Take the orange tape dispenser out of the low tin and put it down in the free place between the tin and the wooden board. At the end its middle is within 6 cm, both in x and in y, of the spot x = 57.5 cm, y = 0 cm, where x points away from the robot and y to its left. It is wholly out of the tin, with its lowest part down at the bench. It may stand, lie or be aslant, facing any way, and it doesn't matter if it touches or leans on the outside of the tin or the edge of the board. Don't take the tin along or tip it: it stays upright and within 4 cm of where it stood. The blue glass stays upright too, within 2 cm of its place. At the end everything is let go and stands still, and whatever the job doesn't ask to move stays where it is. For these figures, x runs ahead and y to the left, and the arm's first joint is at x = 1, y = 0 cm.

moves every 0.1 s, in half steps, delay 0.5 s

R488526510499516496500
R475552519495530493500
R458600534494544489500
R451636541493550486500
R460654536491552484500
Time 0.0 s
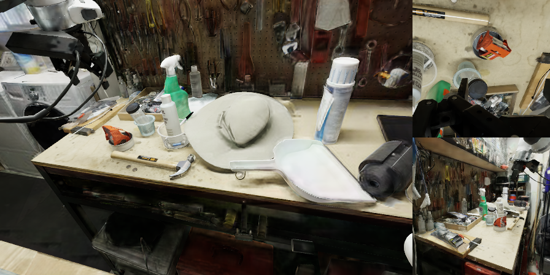C534 R410547393491596527403486519088e349461279

R475658531491552484500
R495628522493554484500
R509598516493554486500
R514556509496538489500
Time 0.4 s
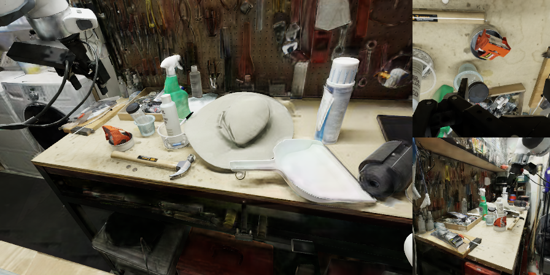C534 R404557399498596527407489535088e348461283

R515524505499524494500
R516504501501512496500
R516494499501506496500
R514492501501504496500
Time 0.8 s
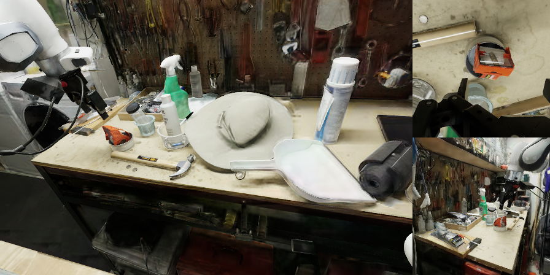C534 R400578403512597520419497559088e348460295

R510494500
R506496499
R504498499
hold
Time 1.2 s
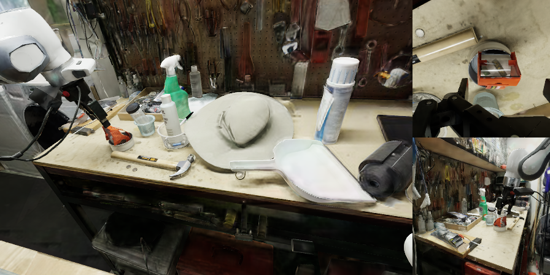C534 R400582404514597518424499565088e349460300

hold
hold
hold
hold
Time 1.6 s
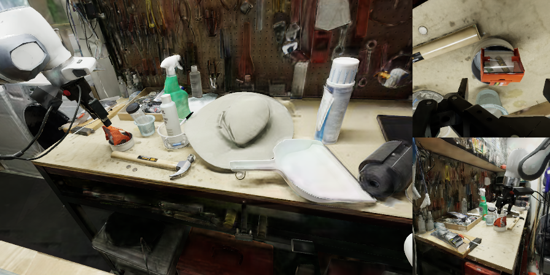C534 R401582404516597518425500566088e349460300

R501516506
R504534511
R509558516
R512578519500500500500
R512584519
R512580519
R511566517
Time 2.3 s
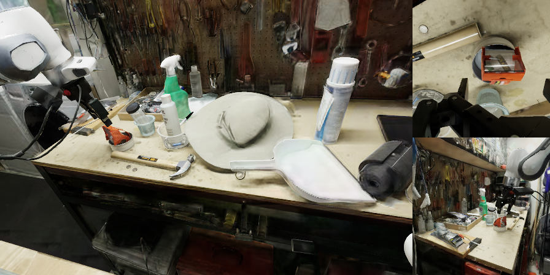C534 R402582405517597519425500566088e350460302

R511550517
R510532512500502500460
R506518509500502500460
R505510505500502500460
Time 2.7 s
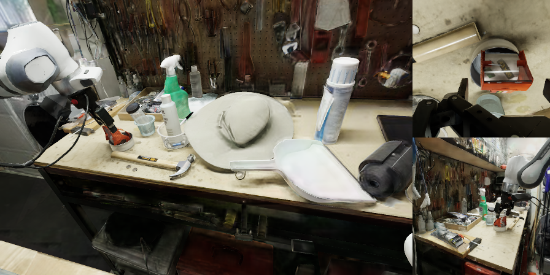C534 R403591406517597519425500566088e353461308

R503506505500500500460
R503506503500500500460
R503506503500500500460
R501492496500500500460
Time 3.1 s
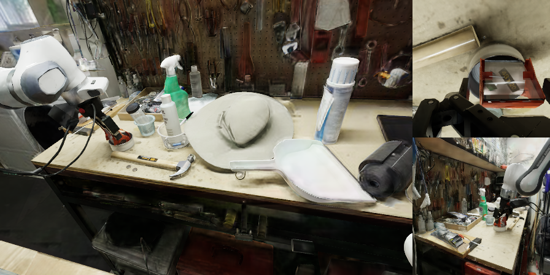C534 R404597408517597519425500567081e356462314

R498478489500500500460
R493452486
R488426481
R482412480
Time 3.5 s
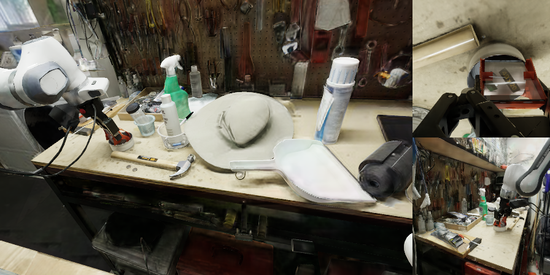C534 R404598408517597519426500567059e356463315

R472406480
R470432489
R472458496497496503490
R477482501497496505490
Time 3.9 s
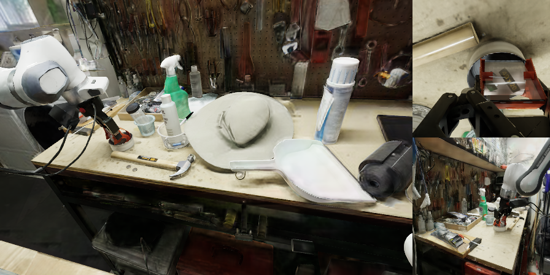C534 R404596408518596520426500567059e356462313

R482494500497496505490
R484496499497498505490
R486496499497496505490
R486496499497496505490
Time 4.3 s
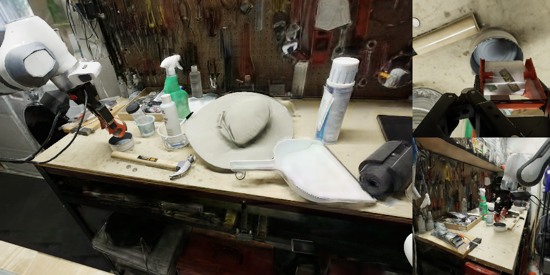C534 R403584408519596520427501568059e351460306

R486496499497496505490
R486496499497496505490
R488494499
R494494499
R499496496
R501496494
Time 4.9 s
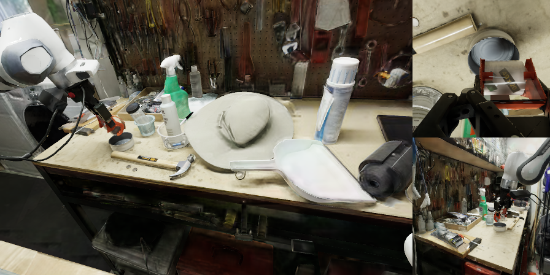C534 R403584408519596520427500568059e351460305

R501498494
R501496496
R499498496
hold
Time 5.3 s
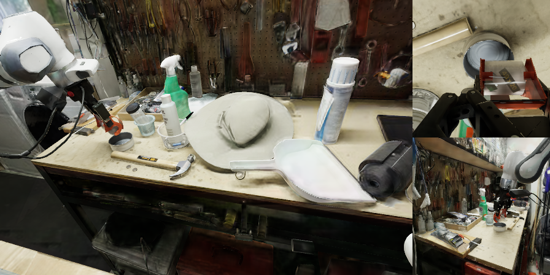C534 R401584409516597519425500567059e351460305

hold
hold
R499502496
hold
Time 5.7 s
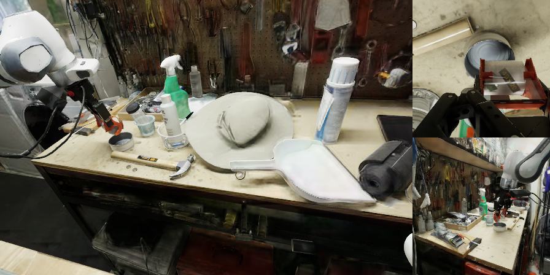C534 R401584408516597519425500567059e351460305

hold
hold
hold
hold
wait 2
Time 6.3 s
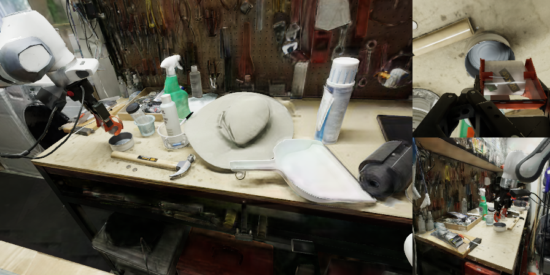C534 R401584408516597519425500567059e350460304

R480498516500488498490
R461496531500476498490
R448496554500470498490
R443496574500468500490
R447498587500470500490
R460510600500470500490
R471524606498470500490
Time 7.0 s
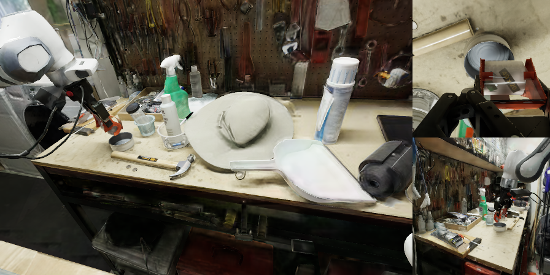C534 R399584409516597519423500563059e350460304

R478532612498472502490
R486548614498470502490
R492558613498468502490
R497560602498472502490
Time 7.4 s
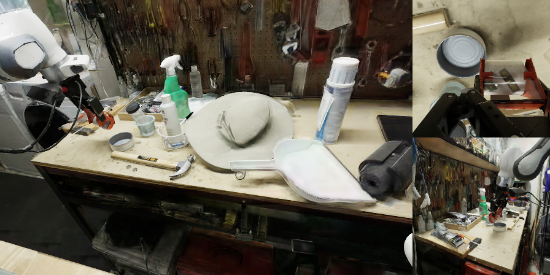C534 R390581417513596523413500550059e351461307

R500570588500480500490
R500578576500486500490
R500576559502490500490
R501568545502494500490
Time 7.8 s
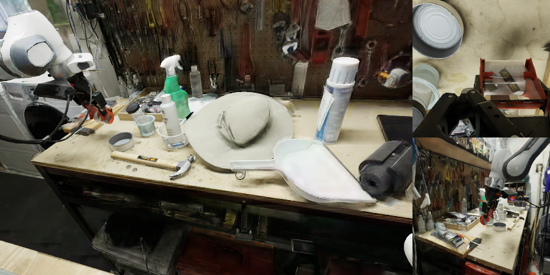C534 R387585430510597523407501536059e353463317

R501548535502496500529
R500530529502498500529
R501516525502498500529
R499512522502498500522
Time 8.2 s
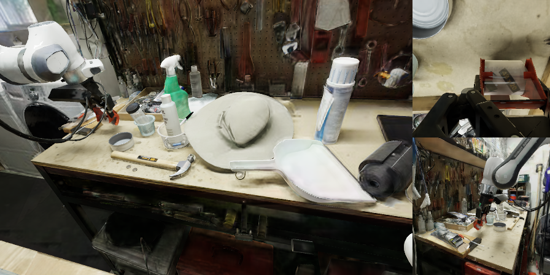C534 R387594438508597523404501528059e356467328

R496490509502498500513
R492468498500500500505
R487430477
R481396453
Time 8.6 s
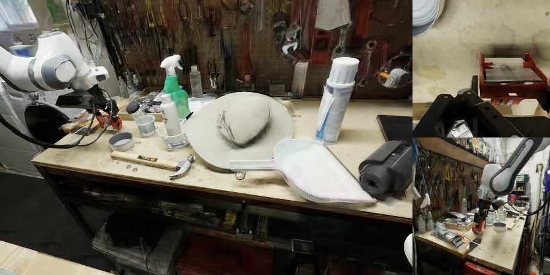C534 R387598440507597523404501527074e358469332

R477390436
R473398425
R477436436
R481472453
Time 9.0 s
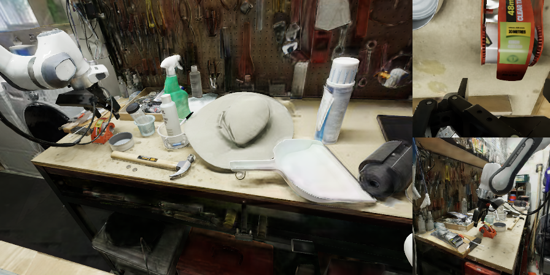C534 R387596441508597524404501527088e357469331

R486498470
R490510481
R490512488
R492508490
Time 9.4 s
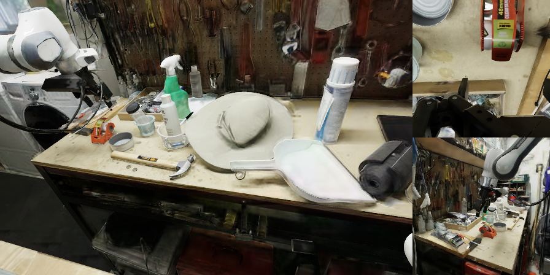C534 R385579435508596525404501527088e354463319

R493504492
R497502495
hold
hold
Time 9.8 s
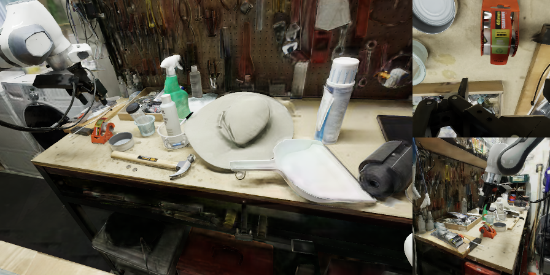C534 R384577432508597525404501527088e352462315

hold
hold
R504498499
hold
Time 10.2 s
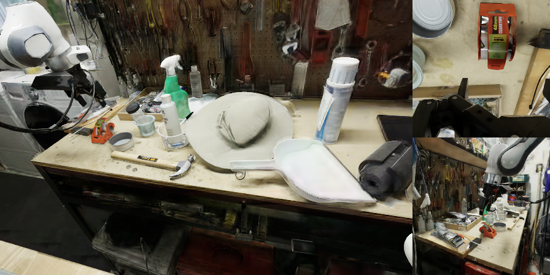C534 R383579431507597524404501527088e352462315

hold
hold
hold
hold
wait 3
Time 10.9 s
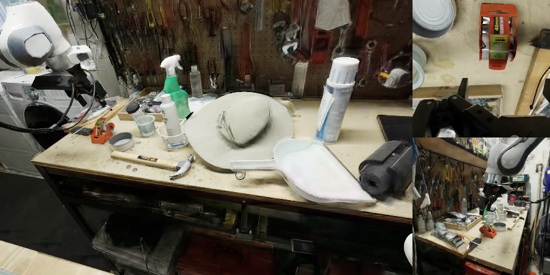C534 R384578431507597524404501527088e352462315

hold
hold
hold
hold
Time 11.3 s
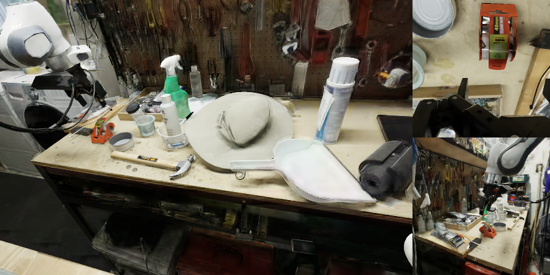C534 R384578431507597524404501527088e352462314

hold
hold
hold
hold
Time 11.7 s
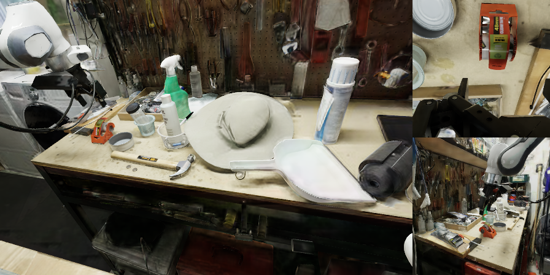C534 R384578431507597524404501527088e352462314

done
